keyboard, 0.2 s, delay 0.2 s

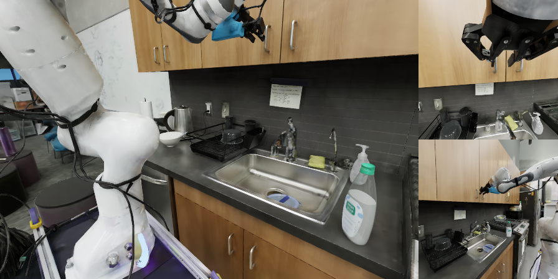R 196 -124 882, 66 48 58, 64 3 -77, 44. Camera 597, -1 31 95, 100 4 0

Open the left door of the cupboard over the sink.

> d6 f4 w5
